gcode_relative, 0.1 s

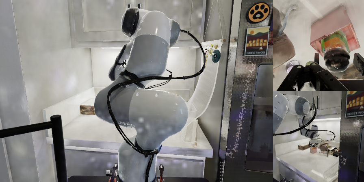R 709 116 95, 37 29 -88, -62 79 0, 64. Camera -408 3 414, 98 0 -21, 0 -100 0

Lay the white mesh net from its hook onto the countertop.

G91 G1 X-8.2 Y-2.2 Z15.1 A-0.4 B-0.2 C-0.7 S64.2
